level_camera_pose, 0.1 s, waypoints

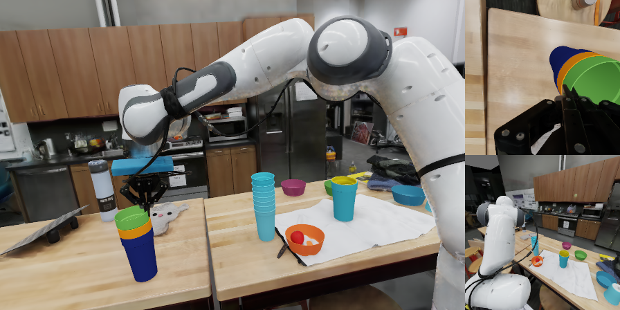R -269 297 613, -8 100 -2, -96 -8 -27, 3. Camera 491, -2 24 97, 100 9 0
R433574403492600498404492473003

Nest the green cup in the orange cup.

R434575403491600498404491473000
